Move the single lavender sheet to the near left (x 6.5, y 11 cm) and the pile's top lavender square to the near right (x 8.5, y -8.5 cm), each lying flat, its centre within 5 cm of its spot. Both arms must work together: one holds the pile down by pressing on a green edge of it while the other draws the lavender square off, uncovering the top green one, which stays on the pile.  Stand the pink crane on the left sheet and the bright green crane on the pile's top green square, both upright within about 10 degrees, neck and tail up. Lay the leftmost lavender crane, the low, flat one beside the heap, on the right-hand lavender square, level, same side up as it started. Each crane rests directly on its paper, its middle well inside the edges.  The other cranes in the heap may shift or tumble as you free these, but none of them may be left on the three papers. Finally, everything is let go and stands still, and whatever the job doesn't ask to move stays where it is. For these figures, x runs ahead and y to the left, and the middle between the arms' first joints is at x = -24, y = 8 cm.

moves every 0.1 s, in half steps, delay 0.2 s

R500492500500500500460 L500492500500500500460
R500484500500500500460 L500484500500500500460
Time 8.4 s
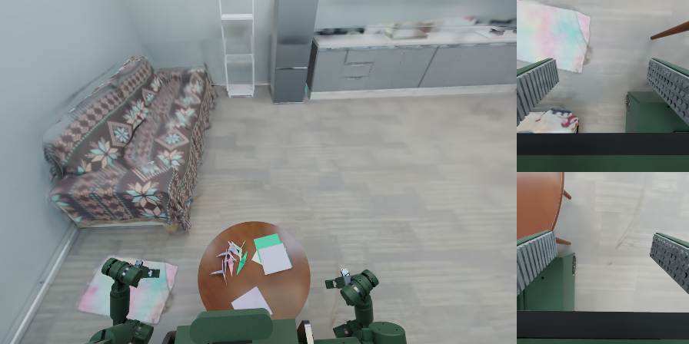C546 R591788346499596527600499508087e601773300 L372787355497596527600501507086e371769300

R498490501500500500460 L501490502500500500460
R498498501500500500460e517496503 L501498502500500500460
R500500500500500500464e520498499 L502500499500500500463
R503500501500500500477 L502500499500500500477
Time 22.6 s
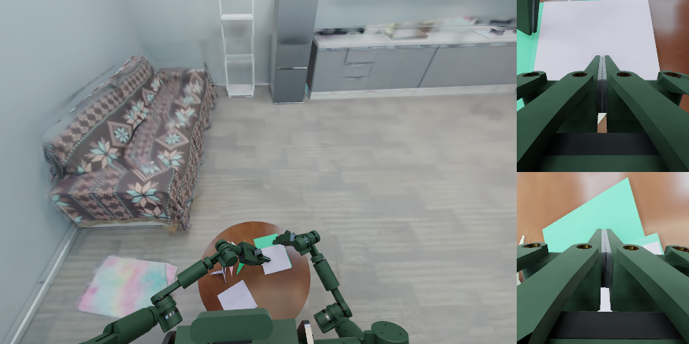C546 R523815413455582535587549497000e582767314 L515814386563576515523500403000e407751319

L499506476
L497506472
L497506472e504524476
Re511498504 L497506472e506526472
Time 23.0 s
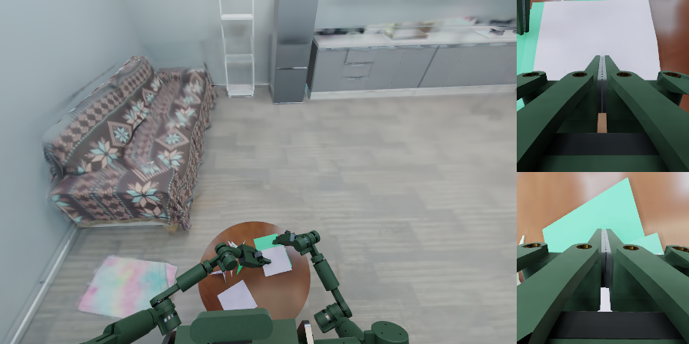C546 R523815413455582535587549497000e583767314 L515814383563576516523501403000e406754317

Re513498503 L500508469
L498508470
L497508470
L497508470
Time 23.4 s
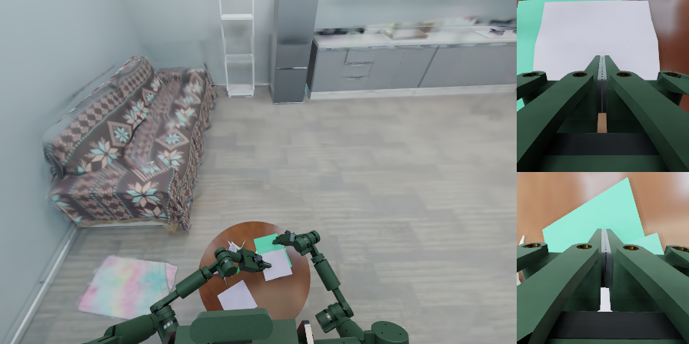C546 R523815413455582535587549497000e584767314 L515814378563576516523501403000e406759312

L497506470e508520471
L497508470e513522467
L498508470
L498508468
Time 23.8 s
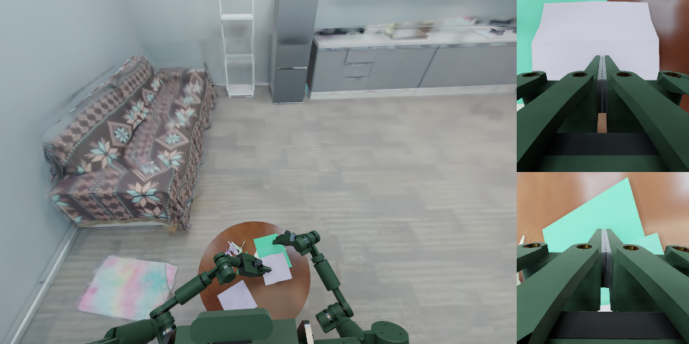C546 R523815413455582535587549497000e584767314 L515815373563576516523501403000e406763308

L496508469
L497508470
L497506470e514516469
L497504472e518516464
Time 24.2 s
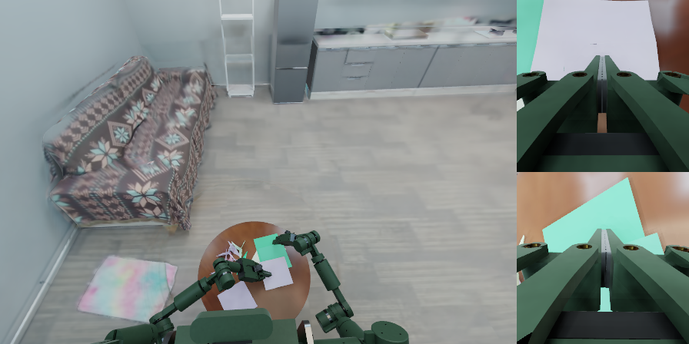C546 R523815413455582535587549497000e584767314 L515815366563576516523501403000e406766303

L501504470
L499504471
L497504472
L497504472e514512469
